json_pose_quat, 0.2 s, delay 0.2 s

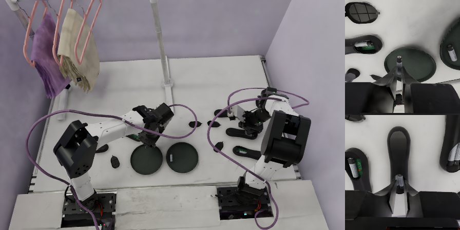R 274 -379 39, 7 32 -94, 98 -21 0, 14. L 225 69 60, 21 1 -98, -56 -82 -13, 9. Camera -166 -26 967, 50 -1 -86, -5 -100 -1
{"right": {"position": [0.274, -0.379, 0.039], "rotation": [0.103, -0.767, -0.620, -0.130], "gripper": 0.014}, "left": {"position": [0.225, 0.069, 0.060], "rotation": [0.038, -0.948, 0.300, -0.097], "gripper": 0.009}}

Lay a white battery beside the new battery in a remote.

{"right": {"rotation": [0.102, -0.767, -0.620, -0.131]}, "left": {"position": [0.273, 0.124, 0.062], "rotation": [0.030, -0.729, 0.684, -0.025], "gripper": 0.000}}
